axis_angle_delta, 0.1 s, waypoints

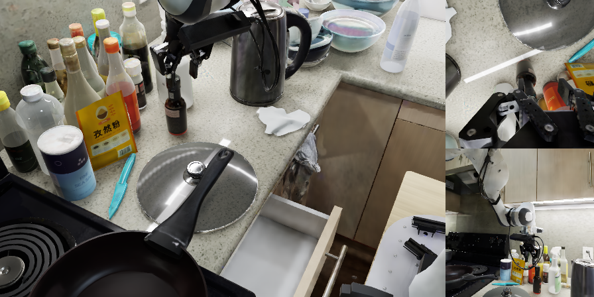R 611 -120 192, 15 -4 -99, 38 93 2, 53. Camera 166 477 669, 37 -64 -68, -86 -50 0

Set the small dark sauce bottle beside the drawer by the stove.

position: 2.5 -1.6 -0.6; rotation: -0.45 -0.19 0.87 2.4; gripper: 5.2
